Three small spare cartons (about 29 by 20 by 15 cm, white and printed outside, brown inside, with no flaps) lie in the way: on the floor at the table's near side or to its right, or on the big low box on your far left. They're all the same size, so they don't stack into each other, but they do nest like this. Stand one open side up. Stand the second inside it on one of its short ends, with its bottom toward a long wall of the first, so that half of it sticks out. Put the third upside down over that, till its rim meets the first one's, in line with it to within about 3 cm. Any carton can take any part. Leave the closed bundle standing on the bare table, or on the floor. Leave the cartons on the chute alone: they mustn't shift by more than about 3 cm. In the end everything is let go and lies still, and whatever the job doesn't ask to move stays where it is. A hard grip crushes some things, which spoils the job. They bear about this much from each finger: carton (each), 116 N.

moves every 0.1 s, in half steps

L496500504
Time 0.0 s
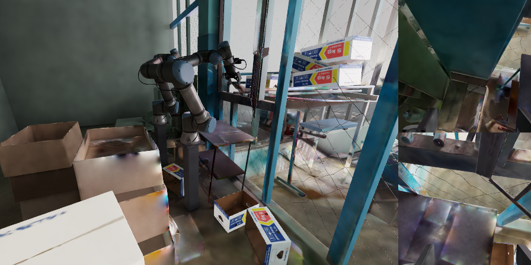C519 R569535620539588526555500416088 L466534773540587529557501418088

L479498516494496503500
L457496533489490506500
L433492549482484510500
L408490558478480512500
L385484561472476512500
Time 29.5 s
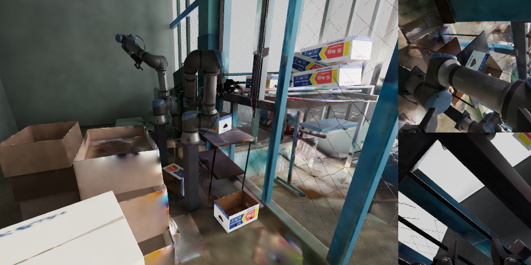C519 R576531617594477475501428569041 L360501766571567478568427497088

R485482380520530483500
R486490411515522487500
R491494446508514491500
R495500476503506497500
R500500494
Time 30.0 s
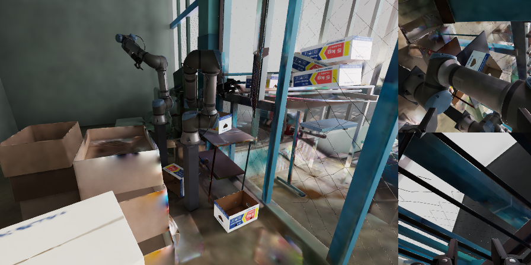C519 R574529601588473460504422562041 L360501766571567478568427497088

hold
hold
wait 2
R501500493501502499500
R504502473504508499500
R506504445507516496500
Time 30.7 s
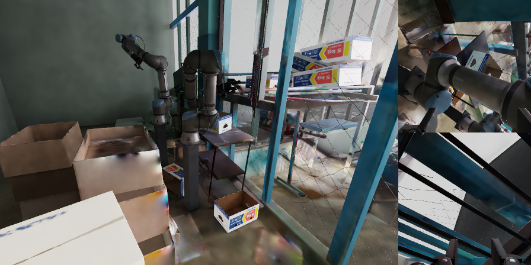C519 R575529599586473457506421561041 L360501766571567478568427497088

R506506414510526493500
R502506385511534488500
R496508360514542486500
R485510340515548481500
R467512329515554479500
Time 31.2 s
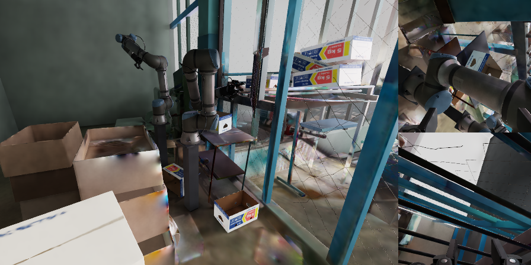C519 R574531569566471431514414549041 L360501766571567478568427497088

R447512321515558476500
R428512319514560474500
R409514320511562472500
R391516331507562470500
R374516345504562470500
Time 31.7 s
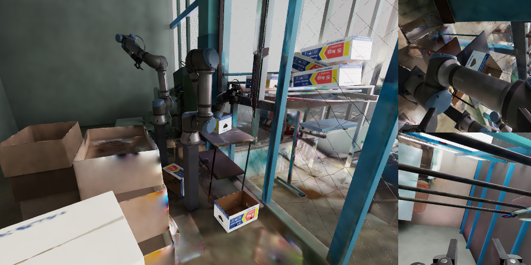C519 R555534529519469407514407534041 L360501766571567478568427497088

R362516364500560472500
R354516381497560472500
R353516402492556473500
R357516423493552476500
R366514443493546479500
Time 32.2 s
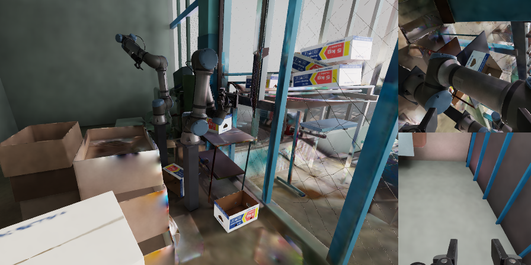C519 R525538506474467409508406532041 L360501766571567478568427497088

R383512460493540482500
R403510473491532486500
R429508484493524490500
R455506492496516496500
R480502498499508499500
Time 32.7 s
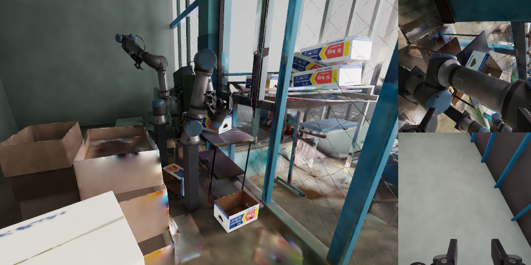C519 R504540500450466421507407535041 L360501766571567478568427497088

R496500499
hold
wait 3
R497502500499502499500
R490506502496510496500
R482514502491522492500
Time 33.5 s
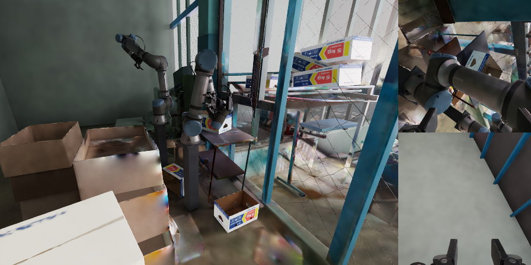C519 R503541500446466423507407537041 L360501766571567478568427497088

R472524500487534487500
R462536499481544485500
R453552497476552485500
R446568495471560486500
R438588493467564488500
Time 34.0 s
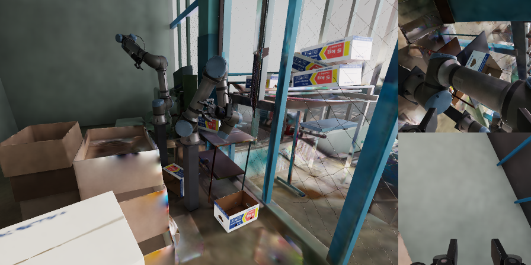C519 R493552499418463456513414549041 L360501766571567478568427497088

R428604494464568491500
R415622496463570495500
R407636502462570499500
R400646509463570503500
R398650519465568508500
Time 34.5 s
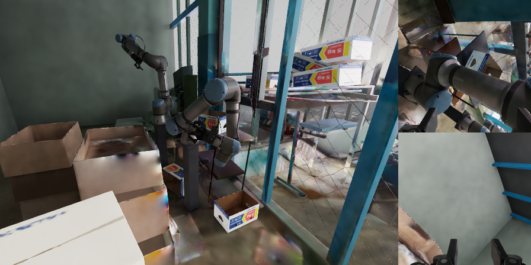C519 R473581499409461517541430558041 L360501766571567478568427497088

R400650529469564512500
R406642537472556515500
R416628544478550515500
R430608544483542514500
R450584538489532512500
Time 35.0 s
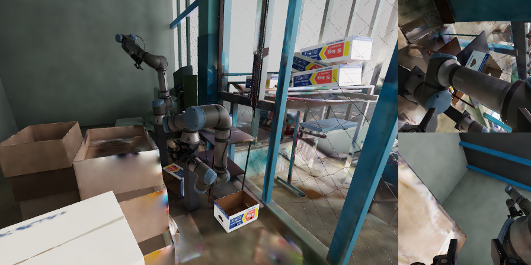C519 R453610508430460559570446547041 L360501766571567478568427497088

R471552525493518507500
R489522512497508503500
R497506503
hold
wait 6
R504508504496498501500
